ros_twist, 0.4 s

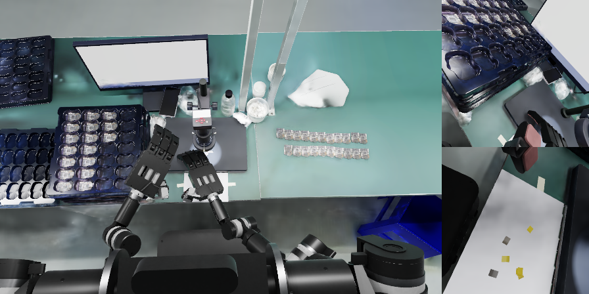R 402 66 40, 17 95 -28, 77 -30 -56, 117, tips -36 85 167, 68 209 226, 65 237 201, 65 256 169. L 425 166 262, 23 -68 -70, -96 -29 -4, 118, tips -31 -92 165, 54 -217 211, 51 -244 186, 49 -262 153. Camera 60 -48 1466, 34 -2 -94, -4 -100 1

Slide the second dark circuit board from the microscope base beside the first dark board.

right_twist: {linear: {x: 0.015, y: -0.015, z: 0.000}, angular: {x: 0.00, y: 0.00, z: -0.02}}
right_gripper: {position: 0.117}
right_thumb: {thumb_x: 0.000, thumb_y: 0.000, thumb_z: 0.000}
right_index: {index_x: 0.000, index_y: 0.000, index_z: 0.000}
right_middle: {middle_x: 0.000, middle_y: 0.000, middle_z: 0.000}
right_ring: {ring_x: 0.000, ring_y: 0.000, ring_z: 0.000}
left_twist: {linear: {x: 0.000, y: 0.000, z: 0.000}, angular: {x: 0.00, y: 0.00, z: 0.00}}
left_gripper: {position: 0.117}
left_thumb: {thumb_x: 0.000, thumb_y: 0.000, thumb_z: 0.000}
left_index: {index_x: 0.000, index_y: 0.000, index_z: 0.000}
left_middle: {middle_x: 0.000, middle_y: 0.000, middle_z: 0.000}
left_ring: {ring_x: 0.000, ring_y: 0.000, ring_z: 0.000}
